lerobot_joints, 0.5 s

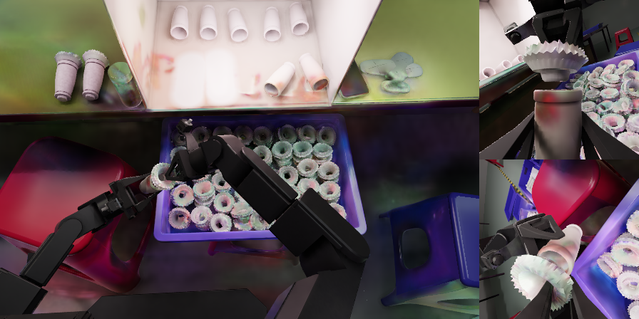R joints -40 30 52 -89 -94 -9 67, 428 -50 -18, -7 75 -65, 40 -58 -71, 18. L joints 14 -18 -32 78 -10 -27 31, 426 4 -61, 44 -89 12, -79 -45 -42, 46. Camera 107 -176 750, 42 -5 -91, -5 -100 3
{"right_j1.pos": -40.2, "right_j2.pos": 30.5, "right_j3.pos": 51.5, "right_j4.pos": -89.1, "right_j5.pos": -93.7, "right_j6.pos": -8.9, "right_j7.pos": 66.8, "right_grip.pos": 18, "left_j1.pos": 14.3, "left_j2.pos": -17.6, "left_j3.pos": -32.3, "left_j4.pos": 78.0, "left_j5.pos": -10.5, "left_j6.pos": -26.6, "left_j7.pos": 31.4, "left_grip.pos": 46}

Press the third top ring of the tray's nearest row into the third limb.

{"right_j1.pos": -39.6, "right_j2.pos": 30.2, "right_j3.pos": 51.7, "right_j4.pos": -88.8, "right_j5.pos": -93.6, "right_j6.pos": -8.6, "right_j7.pos": 66.5, "right_grip.pos": 0, "left_j1.pos": 14.3, "left_j2.pos": -17.6, "left_j3.pos": -32.3, "left_j4.pos": 78.0, "left_j5.pos": -10.5, "left_j6.pos": -26.6, "left_j7.pos": 31.4, "left_grip.pos": 1}
